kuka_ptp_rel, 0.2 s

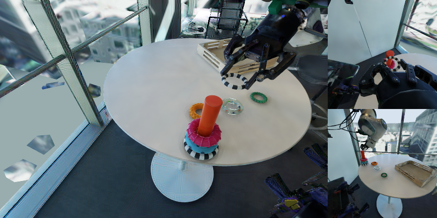R joints 0 5 4 -128 60 109 51, 479 236 225, -15 81 -56, 98 18 0, 61. Camera 291 530 438, 61 -34 -71, -49 -87 0

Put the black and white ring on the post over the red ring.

PTP_REL {A1 1.04, A2 0.48, A3 0.82, A4 0.62, A5 0.23, A6 0.57, A7 0.82}
GRIP(21.2)
